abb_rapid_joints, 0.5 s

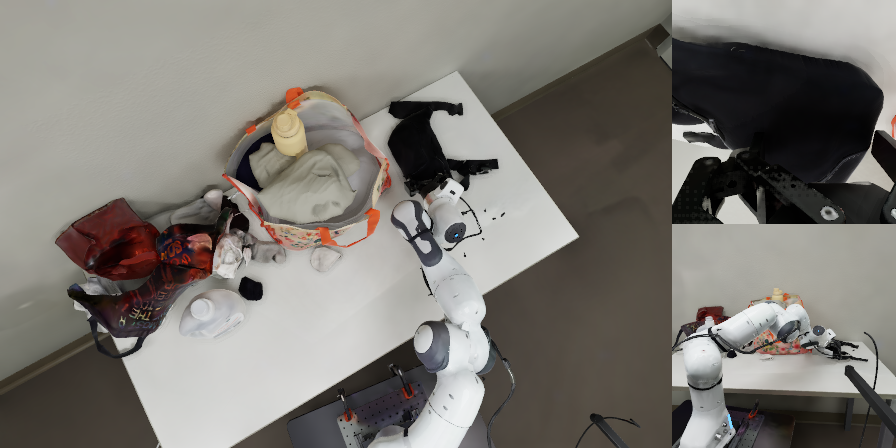R joints -49 65 30 -75 26 183 -64, 773 -447 54, 76 -17 -63, 21 98 -2, 88. Camera 347 59 1599, 24 -10 -97, -39 -92 0
MoveAbsJ [-49.4,64.8,30.1,-74.8,26.2,183.0,-64.0], vmax, fine, tool0;
g_MoveTo 87.6;

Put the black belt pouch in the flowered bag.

MoveAbsJ [-37.5,70.9,15.0,-56.3,26.4,171.1,-51.2], vmax, fine, tool0;
g_MoveTo 88.3;
